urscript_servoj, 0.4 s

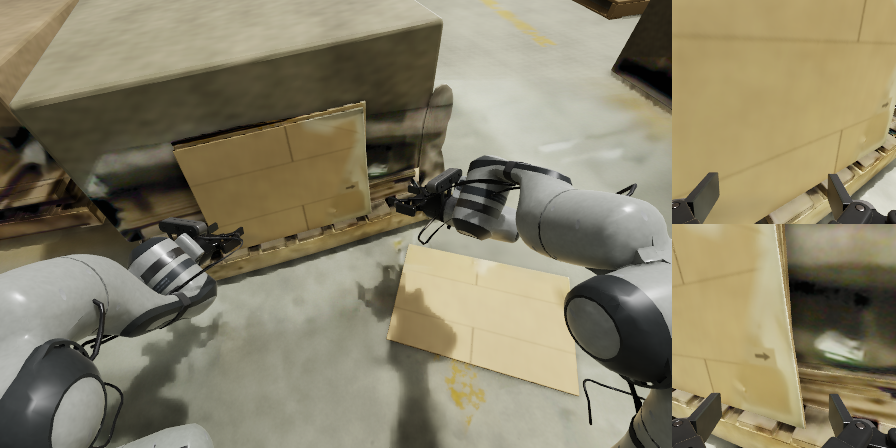R joints 11 20 5 -111 121 142 -128, 712 -90 291, 63 73 -26, 71 -68 -20, 88. L joints 22 -11 -16 -147 -130 145 134, 581 395 296, 88 -33 -35, -30 -95 14, 88. Camera -15 7 1012, 64 9 -76, 5 -100 -7
servoj([0.1848, 0.3561, 0.0952, -1.9406, 2.1061, 2.4759, -2.2359]) # right
rq_move(0) # right
servoj([0.3903, -0.1968, -0.2758, -2.5635, -2.2703, 2.5311, 2.3372]) # left
rq_move(0) # left

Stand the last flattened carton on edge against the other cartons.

servoj([0.1550, 0.2760, 0.0784, -2.0589, 2.0322, 2.4926, -2.1296]) # right
servoj([0.3261, -0.1823, -0.3269, -2.5262, -2.1468, 2.6594, 2.1554]) # left
rq_move(1) # left
